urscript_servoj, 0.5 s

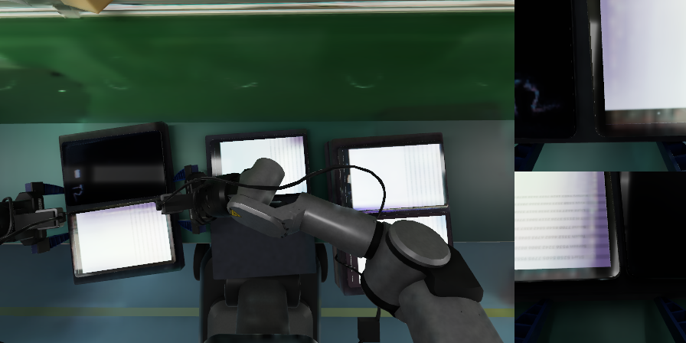R joints -48 -11 68 -70 106 -39 40, 254 205 37, -10 73 -68, 99 13 0, 100. L joints 2 76 -20 -73 -80 -59 17, 225 495 38, 3 -26 -96, -99 -13 0, 99. Camera 300 -1 734, 4 1 -100, -1 -100 -1
servoj([-0.8314, -0.1952, 1.1781, -1.2198, 1.8537, -0.6803, 0.6913]) # right
rq_move(7) # right
servoj([0.0355, 1.3209, -0.3447, -1.2757, -1.3954, -1.0356, 0.2991]) # left
rq_move(7) # left

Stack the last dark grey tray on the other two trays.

servoj([-0.8209, -0.3626, 1.1698, -1.5151, 1.9529, -0.7303, 0.8807]) # right
servoj([0.1447, 1.3896, -0.2744, -1.5346, -1.3638, -1.0051, 0.1464]) # left
rq_move(5) # left
